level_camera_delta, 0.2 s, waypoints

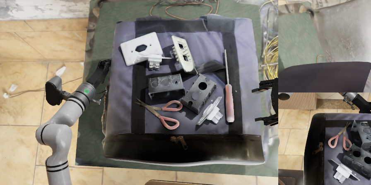R 163 674 144, -59 81 0, -1 0 100, 61. L -247 892 352, 30 54 79, 34 -83 44, 0. Camera 1202, -16 95 26, 99 16 0

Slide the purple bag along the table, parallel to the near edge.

R499500500500501500501 L496498497499502498500
